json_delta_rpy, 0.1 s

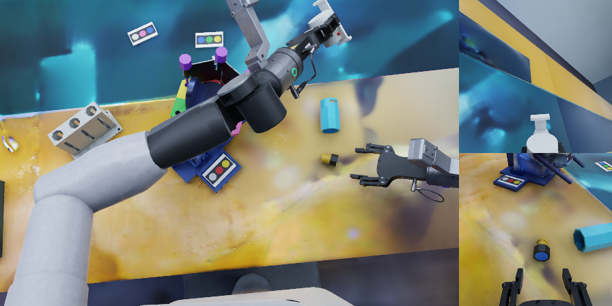R 307 -279 39, 30 81 -50, 94 -35 -2, 54. L 537 -190 246, 69 -60 -41, -12 -65 75, 42. Camera 151 -13 854, 25 3 -97, -9 -99 -6

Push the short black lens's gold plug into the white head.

{"right": {"position": {"x": 2.1, "y": 6.0, "z": -4.4}, "rotation": {"roll": 0.0, "pitch": 0.5, "yaw": 0.0}, "grip": 0.68}, "left": {"grip": 0.00}}
